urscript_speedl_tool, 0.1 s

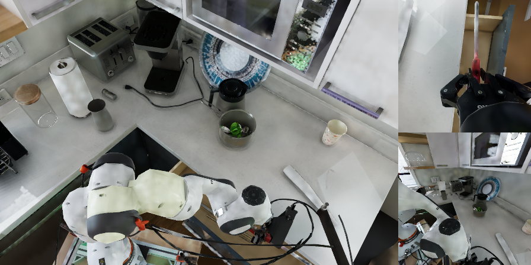R 250 1138 298, 27 96 -9, -55 7 -83, 30. Camera 1176, 0 82 57, 100 0 0

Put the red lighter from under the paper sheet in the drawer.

speedl(in_tool([-0.048, 0.018, 0.154, 0.03, -0.01, -0.03]), a=5)
rq_move(255)
